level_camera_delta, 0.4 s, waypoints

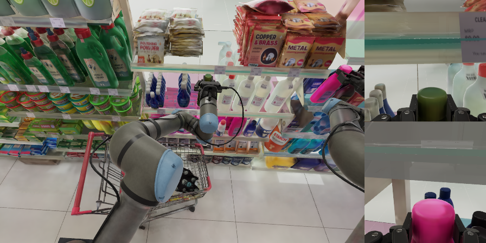R 770 524 677, -7 17 98, 100 0 7, 47. L 133 588 702, 9 4 99, 100 0 -9, 35. Camera 511, 0 81 59, 100 0 0

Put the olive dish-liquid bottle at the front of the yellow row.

R484502378500500500460 L479498384500500500465
